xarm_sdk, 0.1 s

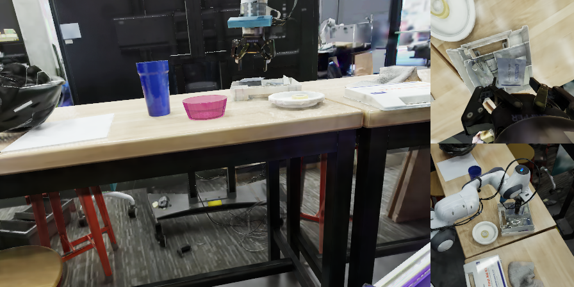R 742 -77 84, 6 4 -100, 80 60 7, 88. Camera -78 578 173, 82 -48 -32, -53 -85 -8
arm.set_servo_cartesian([742.2, -77.4, 83.6, 176.1, 0.2, 126.7])
arm.set_gripper_position(846)

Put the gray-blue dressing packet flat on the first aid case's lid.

arm.set_servo_cartesian([740.6, -77.4, 82.4, 176.1, 0.1, 126.7])
arm.set_gripper_position(850)
